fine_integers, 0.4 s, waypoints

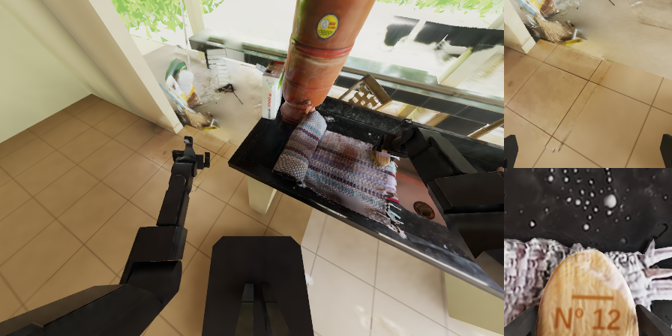R 606 -557 33, 39 -16 -90, -37 -93 1, 63. L 603 290 16, 84 13 -53, 4 -98 -18, 99. Base. Camera 220 24 545, 50 1 -87, 0 -100 -1
60598,-55675,3345,29307,-5572,6552,6281,60284,29012,1576,-26066,725,-14141,9875,0,0,0

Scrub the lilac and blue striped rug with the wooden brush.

62446,-52377,3361,29396,-5445,6426,4008,60264,29125,1553,-26052,728,-14112,9875,0,0,-60
